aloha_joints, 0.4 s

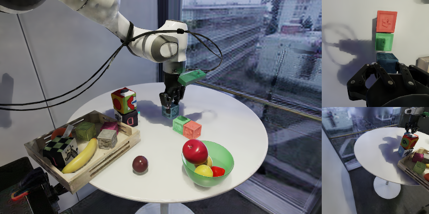R joints 3 41 -5 -85 6 126 -95, 711 -9 85, -2 0 -100, -100 -5 2, 46. Camera 190 -490 483, 60 64 -48, 72 -69 0
[0.057, 0.724, -0.090, -1.491, 0.100, 2.197, -1.665, 0.52]

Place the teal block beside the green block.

[0.051, 0.788, -0.086, -1.497, 0.107, 2.281, -1.673, 0.06]
